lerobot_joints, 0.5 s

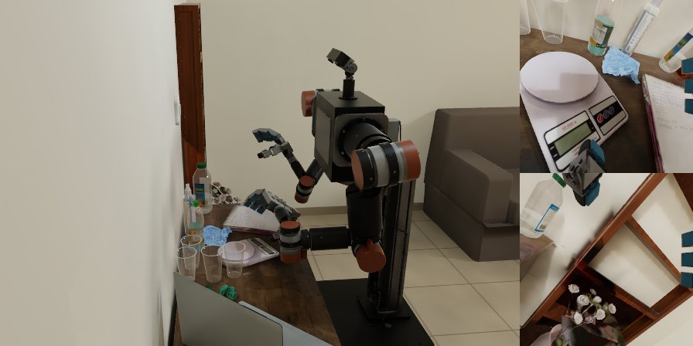R joints 87 -86 36 73 -110 -128 -29, 283 -480 223, 92 0 -40, -1 100 -3, 142, tips -102 -34 150, -164 -201 127, -135 -219 125, -105 -237 123. L joints -80 -99 -85 97 -79 -81 -52, 323 79 82, 56 -2 -83, 45 -83 32, 144, tips -105 36 147, -157 204 127, -127 221 127, -94 234 127. Camera 523 1775 936, -10 -93 -34, -99 11 0
{"right_j1.pos": 87.0, "right_j2.pos": -86.3, "right_j3.pos": 36.1, "right_j4.pos": 73.0, "right_j5.pos": -110.4, "right_j6.pos": -128.3, "right_j7.pos": -28.6, "right_grip.pos": 100, "right_thumb_x.pos": -101.6, "right_thumb_y.pos": -33.7, "right_thumb_z.pos": 149.5, "right_index_x.pos": -163.9, "right_index_y.pos": -200.5, "right_index_z.pos": 127.0, "right_middle_x.pos": -134.5, "right_middle_y.pos": -218.6, "right_middle_z.pos": 124.7, "right_ring_x.pos": -105.3, "right_ring_y.pos": -236.8, "right_ring_z.pos": 122.8, "left_j1.pos": -80.1, "left_j2.pos": -98.6, "left_j3.pos": -85.4, "left_j4.pos": 96.7, "left_j5.pos": -79.0, "left_j6.pos": -80.8, "left_j7.pos": -52.1, "left_grip.pos": 99, "left_thumb_x.pos": -104.8, "left_thumb_y.pos": 36.1, "left_thumb_z.pos": 147.0, "left_index_x.pos": -156.8, "left_index_y.pos": 204.4, "left_index_z.pos": 127.1, "left_middle_x.pos": -126.5, "left_middle_y.pos": 221.0, "left_middle_z.pos": 126.6, "left_ring_x.pos": -94.3, "left_ring_y.pos": 234.0, "left_ring_z.pos": 127.2}

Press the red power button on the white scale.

{"right_j1.pos": 87.0, "right_j2.pos": -86.3, "right_j3.pos": 36.1, "right_j4.pos": 73.0, "right_j5.pos": -110.4, "right_j6.pos": -128.3, "right_j7.pos": -28.6, "right_grip.pos": 100, "right_thumb_x.pos": -101.6, "right_thumb_y.pos": -33.7, "right_thumb_z.pos": 149.5, "right_index_x.pos": -163.9, "right_index_y.pos": -200.6, "right_index_z.pos": 127.0, "right_middle_x.pos": -134.5, "right_middle_y.pos": -218.6, "right_middle_z.pos": 124.7, "right_ring_x.pos": -105.3, "right_ring_y.pos": -236.8, "right_ring_z.pos": 122.8, "left_j1.pos": -80.9, "left_j2.pos": -97.7, "left_j3.pos": -83.2, "left_j4.pos": 94.9, "left_j5.pos": -79.7, "left_j6.pos": -78.3, "left_j7.pos": -51.5, "left_grip.pos": 100, "left_thumb_x.pos": -104.5, "left_thumb_y.pos": 35.6, "left_thumb_z.pos": 147.1, "left_index_x.pos": -157.0, "left_index_y.pos": 204.7, "left_index_z.pos": 126.9, "left_middle_x.pos": -126.8, "left_middle_y.pos": 221.5, "left_middle_z.pos": 126.2, "left_ring_x.pos": -94.7, "left_ring_y.pos": 234.7, "left_ring_z.pos": 126.8}
